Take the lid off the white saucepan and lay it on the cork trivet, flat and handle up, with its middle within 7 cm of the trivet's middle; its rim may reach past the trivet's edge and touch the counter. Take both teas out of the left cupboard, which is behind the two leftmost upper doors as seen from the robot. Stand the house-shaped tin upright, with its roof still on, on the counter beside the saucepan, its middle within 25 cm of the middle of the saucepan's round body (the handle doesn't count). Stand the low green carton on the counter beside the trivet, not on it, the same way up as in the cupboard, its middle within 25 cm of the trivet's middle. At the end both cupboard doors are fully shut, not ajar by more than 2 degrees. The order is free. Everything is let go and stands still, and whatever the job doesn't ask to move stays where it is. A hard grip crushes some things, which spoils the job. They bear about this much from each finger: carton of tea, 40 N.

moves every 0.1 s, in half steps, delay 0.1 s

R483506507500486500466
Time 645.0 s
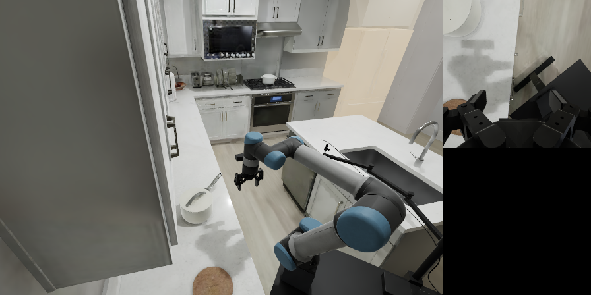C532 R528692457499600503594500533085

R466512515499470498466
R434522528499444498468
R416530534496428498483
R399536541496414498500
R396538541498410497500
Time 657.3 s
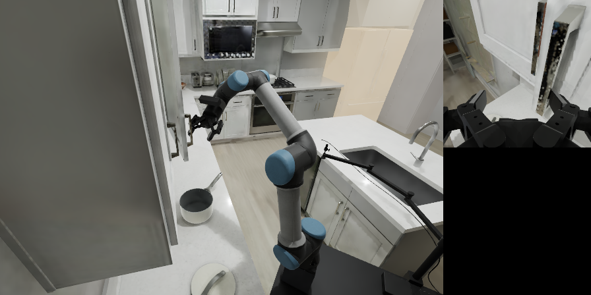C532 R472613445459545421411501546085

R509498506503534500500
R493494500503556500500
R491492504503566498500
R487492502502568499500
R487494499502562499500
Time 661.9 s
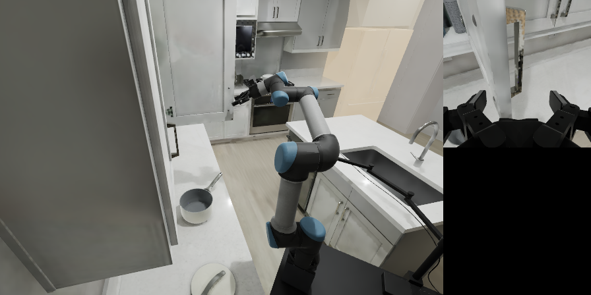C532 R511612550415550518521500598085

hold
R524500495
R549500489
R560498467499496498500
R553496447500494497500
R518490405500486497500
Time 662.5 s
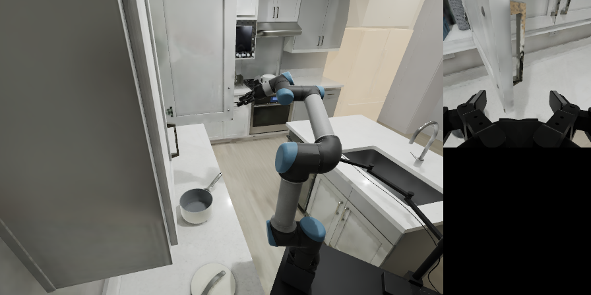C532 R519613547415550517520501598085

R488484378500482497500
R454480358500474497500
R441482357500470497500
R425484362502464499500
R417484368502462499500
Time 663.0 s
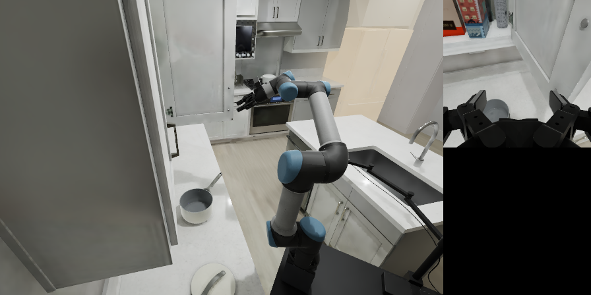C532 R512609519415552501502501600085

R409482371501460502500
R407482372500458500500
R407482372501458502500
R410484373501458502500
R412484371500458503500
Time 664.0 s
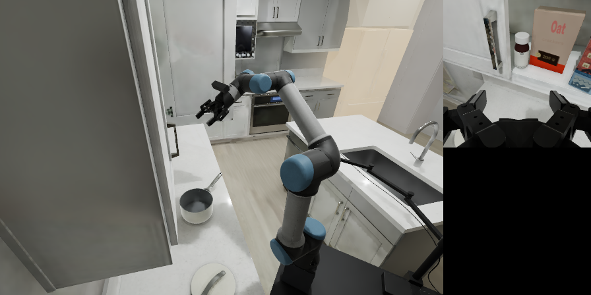C532 R469602457433549445436500577085

R427490392497464502500
R436492408497470502500
R453494435498484501500
R462498448498490501500
R480500472
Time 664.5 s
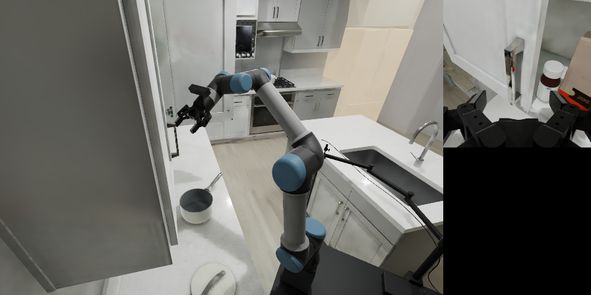C532 R456600439445547432422500563085

R492500489
hold
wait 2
R482500479500492500500
R465500459500484500500
R451500442500478500500
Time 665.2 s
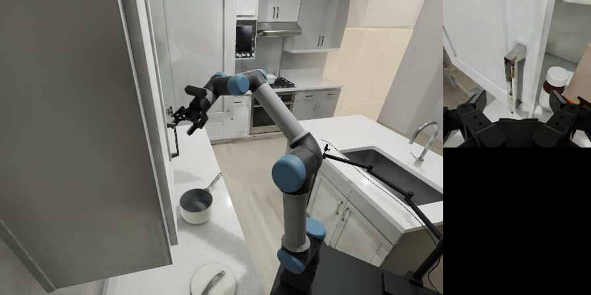C532 R453600434447547429420500560085

R452502441500480500500
R462502448500488500500
R473502460
R507500485
R536500501500498500500
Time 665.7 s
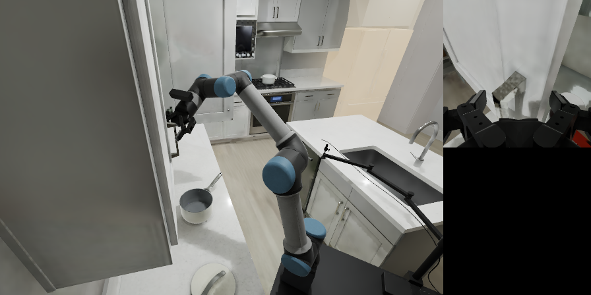C532 R444600423455547424414500551085

R576498516
R594498521500496500500
R628496520500496500500
R647498519501494502500
R664498507503494500500
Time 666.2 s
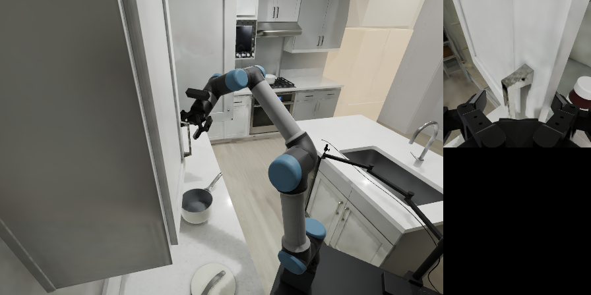C532 R467600427457546422413501549085

R664498497503492500500
R663498476500492500500
R659498464500492500500
R653500446500492500500
R649500436501492502500
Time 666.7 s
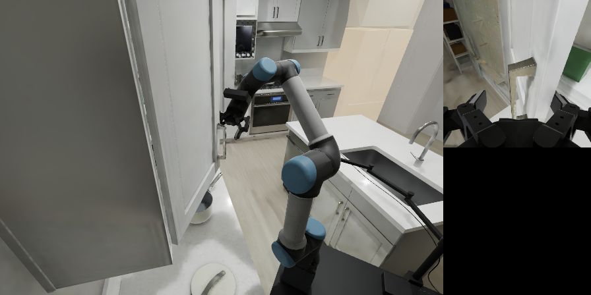C532 R504600423462547420410501543085

R644500423501492502500
R639500419501492502500
R625500417502490499500
R611500417500490500500
R582500429500492500500
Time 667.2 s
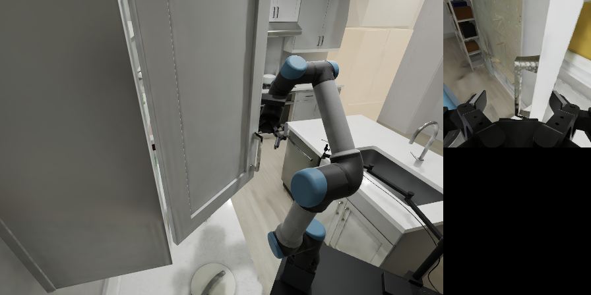C532 R531600407467547418407500537085

R563502440
R533502467
R514500485
hold
hold
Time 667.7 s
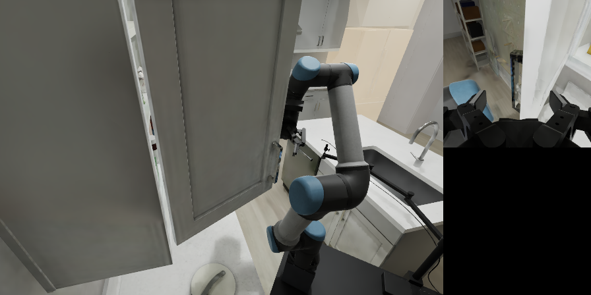C532 R541600398469547417406500535085

hold
hold
hold
R510502520
R516502543
R507502561507498503500
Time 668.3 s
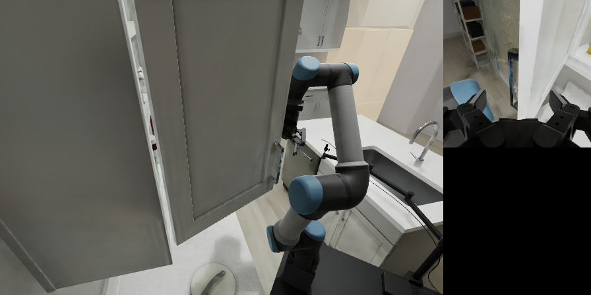C532 R543600401469547417406500535085

R493502565511498505500
R446508552527498513500
R411512537536500519500
R374510524548494529500
R366506523552490531500
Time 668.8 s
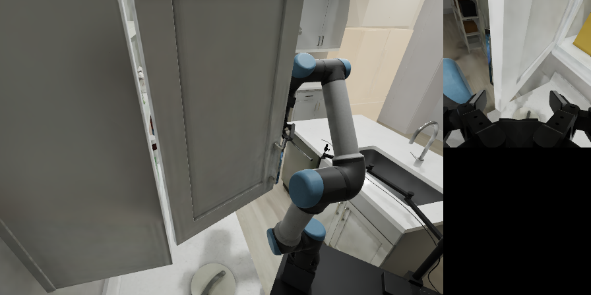C532 R530602412464560429407482532085

R357500517555482532500
R359498513554480530500
R359498511552478527500
R358502509549480524500
R356506503547482518500
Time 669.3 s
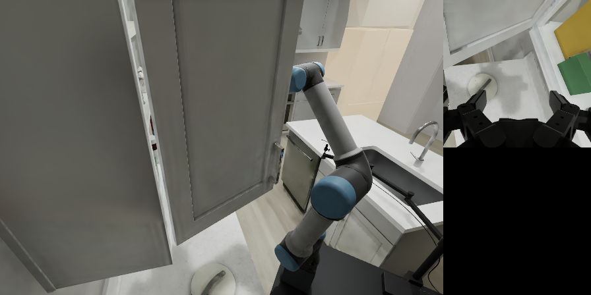C532 R500602415457576451411454506085

R356510498545484514500
R361514489541490509500
R367516483540494508500
R389516479532498504500
R407514481527498503500
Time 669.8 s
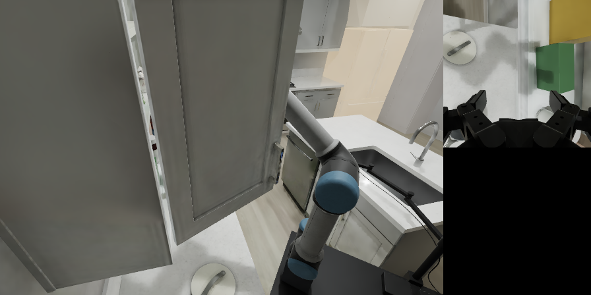C532 R469604413453585475417448480085

R433510487518500501500
R446508487514500502500
R473504493506500501500
R486502495
hold
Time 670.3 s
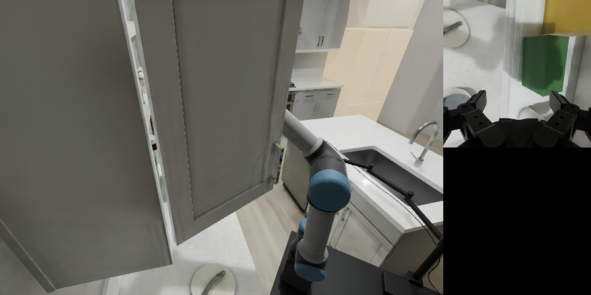C532 R456606411452587485417450474085

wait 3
R479508485
R462518468502500499500
R438528449502502499500
R427532440
R420538437500502497500
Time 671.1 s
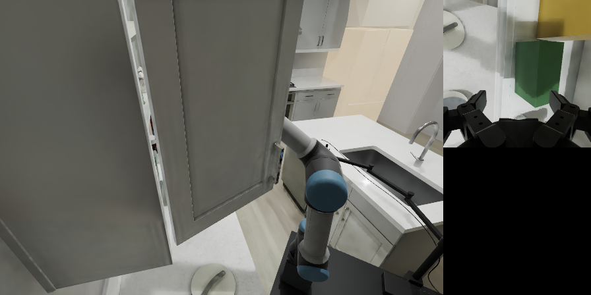C532 R447611403453587486417451474085

R421540439
R434542454
R448544469
R465540486
R474536492
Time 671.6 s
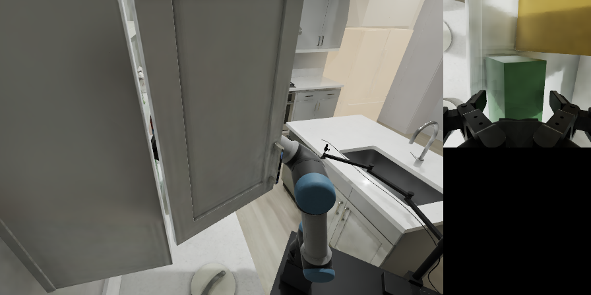C532 R433620393454587486416451474085

R488522497
R496512498
R503500500500502500460
R503494500500502500460
R510486503500500500460
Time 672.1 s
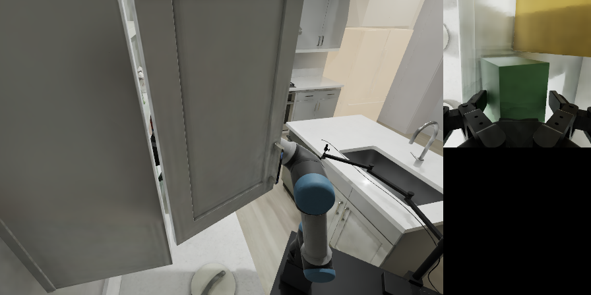C532 R431622393453587486416451475072

R514484502500500500460
R530478510500500500460
R541472519500500500460
R535478517500500500460
R516490508500500500460
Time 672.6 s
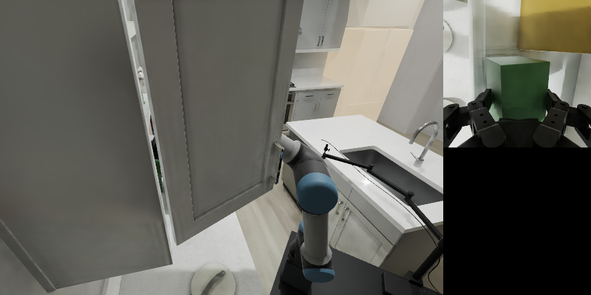C532 R437617396454587486416452475068

R504498502
R503498500
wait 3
R522496514
R543492528
R579484551
R597478563
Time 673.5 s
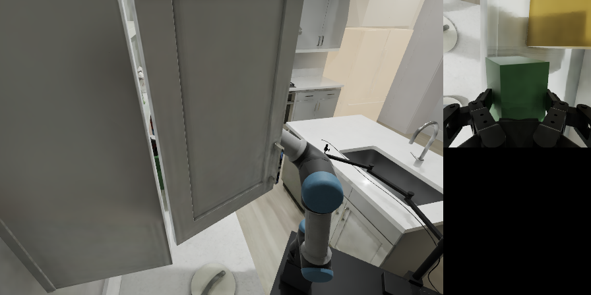C532 R444616400454588486416452475067

R597502566
R582530559500498500490
R562582549500496497490
R551612542500492497490
R534640530500492497490
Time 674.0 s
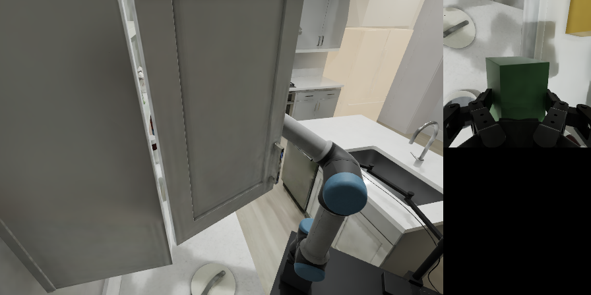C532 R461624412455588486416453473067

R526644523500490500490
R522648516502492499490
R519648516502490499490
R519648513502492499490
R518648514500490500490
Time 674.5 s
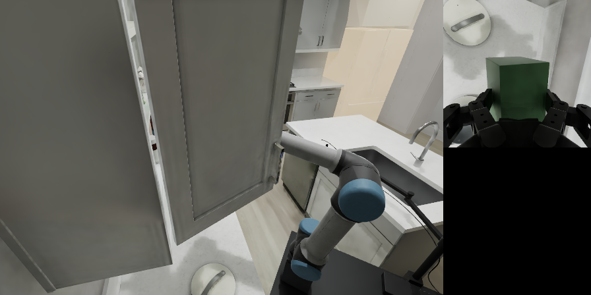C532 R467658417457589483417454467067

R521648515502492499490
R521648515502490499490
R522650514502490499490
R522650514500490497490
R522650514500492497490
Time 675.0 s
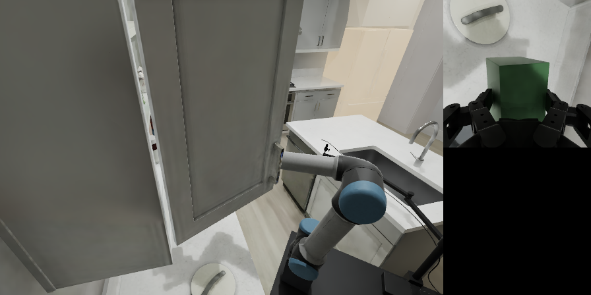C532 R473695420460590480420455460067

R521650512500492497490
R524652512500490500490
R524652512500490500490
R527650513500492500490
R525646511500492497490
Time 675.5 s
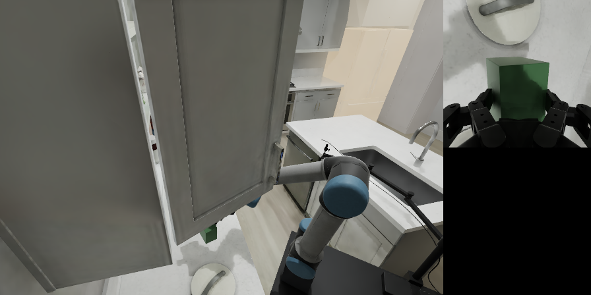C532 R478730423462590478423456454067

R521626509500494497490
R515606507499494498490
R510576503
R506562501
R503542500
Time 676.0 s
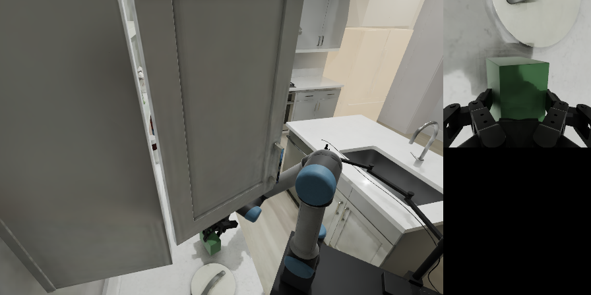C532 R481751425464590477424457451067

R501536502
R500518500500500500518
R502510499500500500518
R502502499500500500518
R502502499500500500513
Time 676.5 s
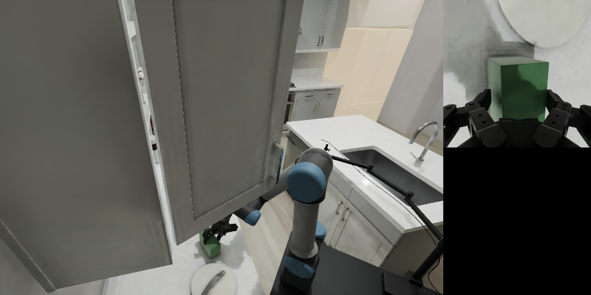C532 R481756425464590477424457451078

hold
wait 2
R511478505
R520452508499504498500
R538408495493524500500
R548384478487546499500
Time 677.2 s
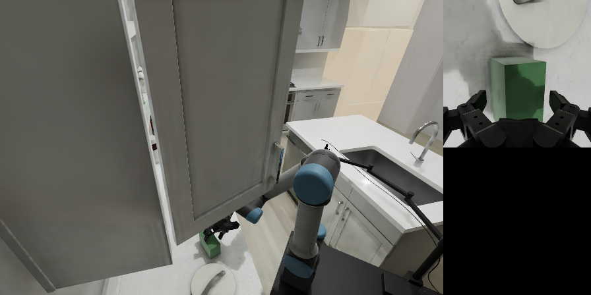C532 R484751425464590477423457453085

R556374447480570502500
R557380429476582505500
R559384415473586510500
R565382416472582513500
R569386418470578517460
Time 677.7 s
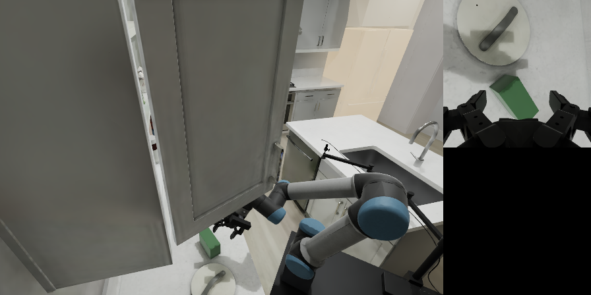C532 R497723412449585487414450510085

R570390420471576518460
R572390426472572523460
R573388430472568523460
R576382438472562526460
R577376442470560524460
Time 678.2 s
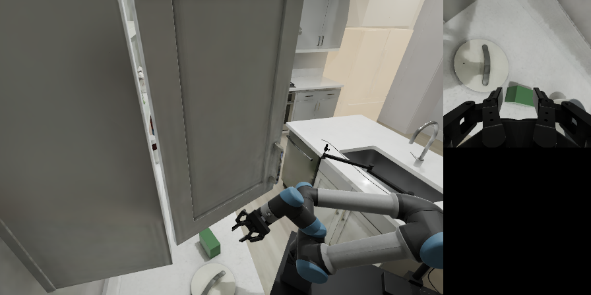C532 R515695393432573505449448569028

R578372454468558528472
R575368460466556527487
R569366470463554531500
R567362473462552533500
R561364478461550535500
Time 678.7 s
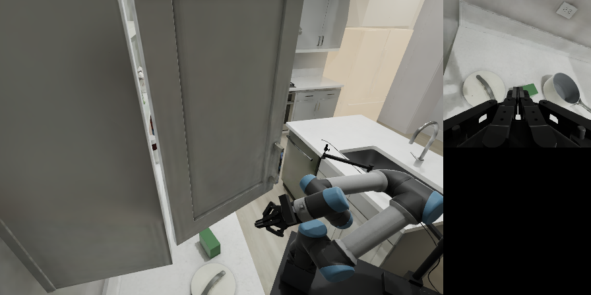C532 R532665384422559520497465594001

R558366481461546535500
R549382482466540535499
R545396484470536534499
R525412494478528528499
R508416504482522523499
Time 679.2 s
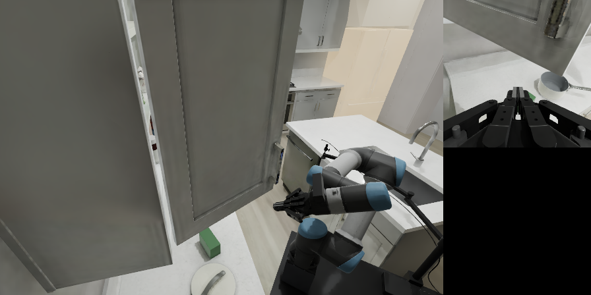C532 R542641381417545531531492595001

R485448523491514511499
R477472534496508505499
R472494543
R473496542500504500499
R470500544
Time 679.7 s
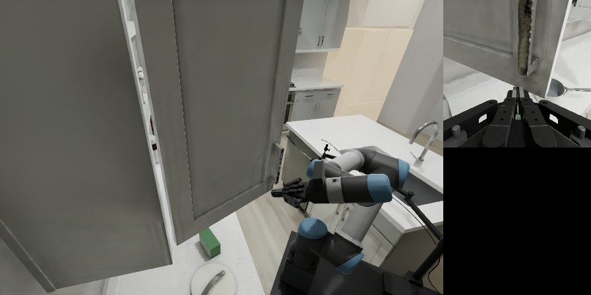C532 R538632388416541537540500592001

R467500546500504500499
R452500560500504500499
R439500569500506500499
R413500585
R398500594
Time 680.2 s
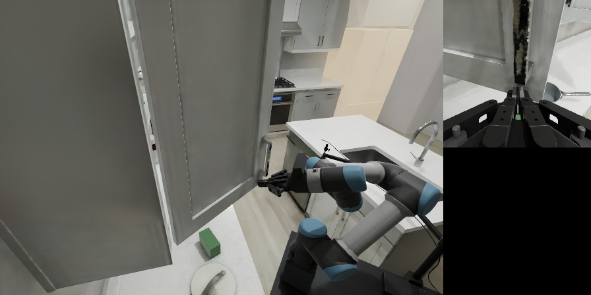C532 R526632402418541539543500590001

R380498594
R375500586
R366502570500496500499
R363500563500492500499
R358498549500488500499
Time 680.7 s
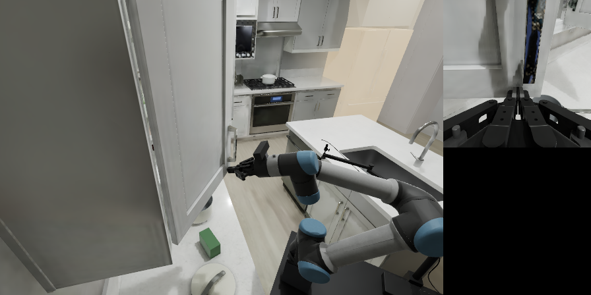C532 R497632420417541538541500591001

R355498541500486500499
R353500525500484500499
R354500517500482500499
R376498506500482500499
R396498499500482500499
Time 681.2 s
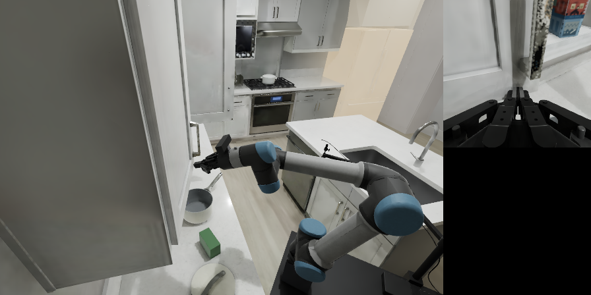C532 R464632426413541527529501596001

R426498494500486500499
R442498495500490500499
R461498494501494502499
R469498495501494502499
R482498496
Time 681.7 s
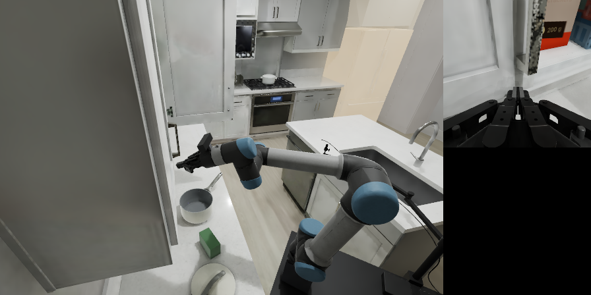C532 R452633425411541520522500598001

R492496499
R497496500
hold
hold
hold
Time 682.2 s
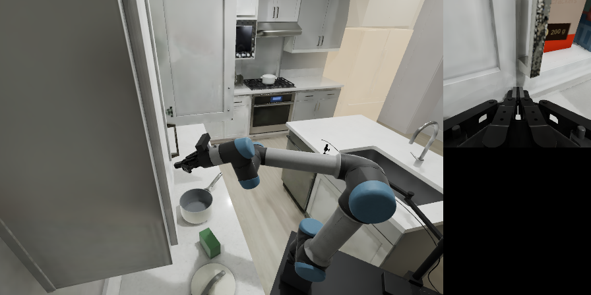C532 R451632425411540519521500598001

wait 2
R523498498
R546496496
R559498517500496497540
R551504537499494496540
R525500583499490496540
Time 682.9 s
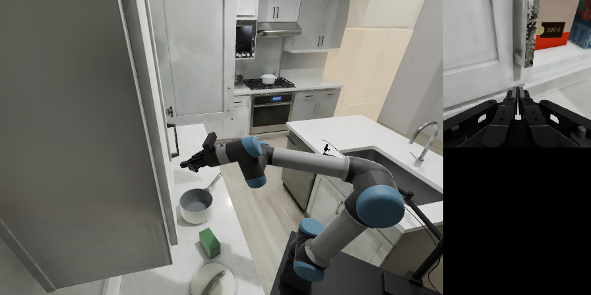C532 R459632428411542517519500598015

R501496610499490496540
R477474635500486500540
R467460632500484500540
R457446632500480503535
R452444631501480504523
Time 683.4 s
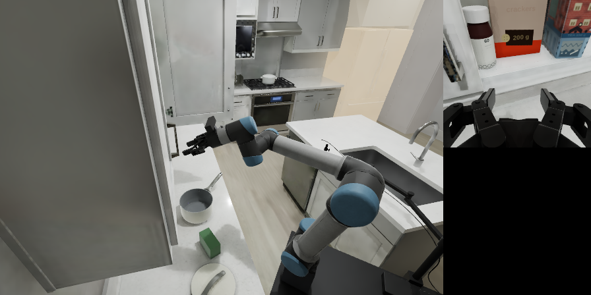C532 R454625455410543506507500600074

R451442630500480507511
R452444628500480507500
R461452610499482506500
R466460593499484506500
R475472568499490506500
